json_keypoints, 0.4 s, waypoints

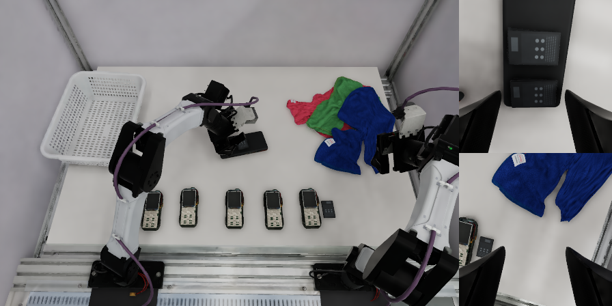R 272 -391 189, 66 20 -72, 27 -96 -1, 70. L 410 40 39, 14 -49 -86, -95 -30 1, 74. Camera -171 11 964, 50 2 -86, 1 -100 -1
{"right": {"points": [192.5, -414.9, 275.4, 260.0, -348.0, 189.6, 284.5, -434.1, 188.3]}, "left": {"points": [393.6, 98.1, 142.4, 365.7, 25.8, 39.5, 455.0, 53.8, 38.2]}}

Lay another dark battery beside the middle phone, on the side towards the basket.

{"right": {"points": [191.6, -413.8, 273.9, 260.1, -347.1, 188.5, 284.0, -433.9, 187.4]}, "left": {"points": [390.8, 98.6, 157.0, 377.7, 30.6, 53.9, 439.1, 49.9, 53.4]}}
